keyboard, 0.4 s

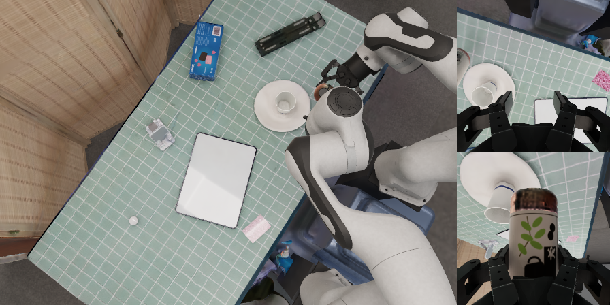R 304 1178 387, -61 65 -46, 61 1 -79, 56. L 228 1082 226, -1 100 -2, -29 -2 -96, 55. Camera 1371, 0 99 17, 100 0 0

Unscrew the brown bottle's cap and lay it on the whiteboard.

R> d50 f6 w3 k7 e2 j7 x40 L> d25 f3 w26 e5
